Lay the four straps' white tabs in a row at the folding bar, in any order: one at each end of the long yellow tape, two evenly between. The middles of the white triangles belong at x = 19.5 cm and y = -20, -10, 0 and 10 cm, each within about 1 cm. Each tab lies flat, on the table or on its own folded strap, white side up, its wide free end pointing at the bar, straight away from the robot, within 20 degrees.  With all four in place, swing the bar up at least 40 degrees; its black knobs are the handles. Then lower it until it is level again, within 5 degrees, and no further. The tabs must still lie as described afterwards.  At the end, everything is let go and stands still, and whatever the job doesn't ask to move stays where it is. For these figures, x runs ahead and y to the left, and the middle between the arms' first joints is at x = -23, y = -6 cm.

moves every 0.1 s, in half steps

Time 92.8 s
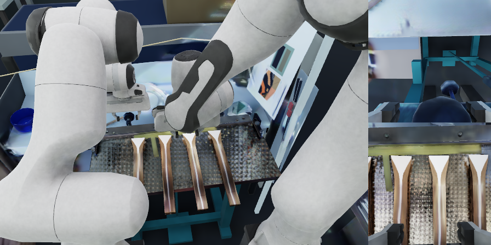C544 R504655393500600500599500514057e557521333 L442690448502597474599502513069e454560374

L505492508
L506494504
L504496500
hold
hold
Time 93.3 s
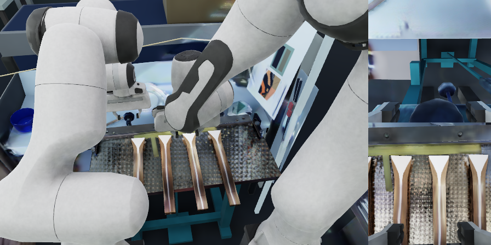C544 R504655393500600500599500514057e557521333 L443689449503597475599501515069e454560374

hold
hold
hold
L498498498
hold
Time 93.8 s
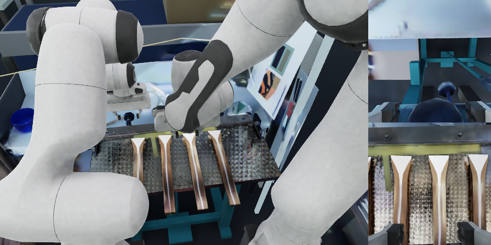C544 R504655393500600500599500514057e557521333 L443689449503597475599500514069e454560374

hold
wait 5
L498498500500500500495
L500498500500500500495
L500498498500500500495
L500500498500500500495
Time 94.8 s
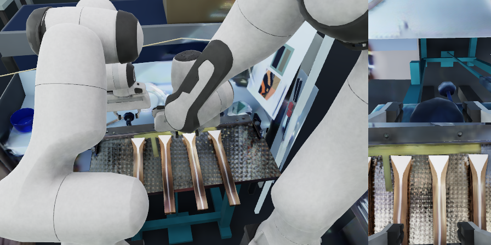C544 R504655393500600500599500514057e557521333 L443689449503597474599500514057e454560374

L500500498500500500495
L500500498500500500495
L498500498500500500495
L498500498500500500495
L494500498500500500495
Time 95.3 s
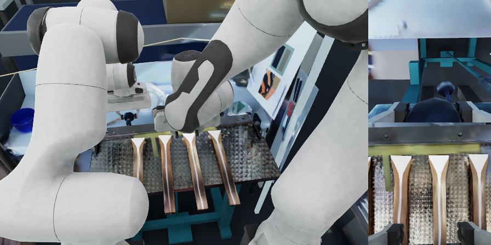C544 R504655393500600500599500514057e557521333 L443689449504597474599500514047e454560374

L494500498500500500495
L494500498500500500495
L494490498508500501508
L494480496518500503500
L494466494530500504500
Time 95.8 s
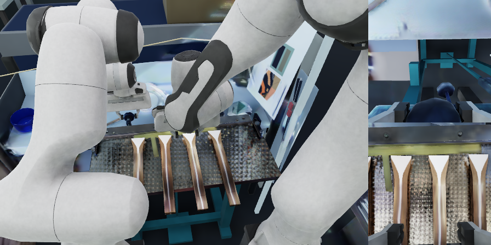C544 R504655393500600500599500514057e557521333 L443689449503597478599500514048e454559373

L497452490540500505500
L497436484548500506500
L498424478552500506500
L499418468556500508500
L499416460558500509500
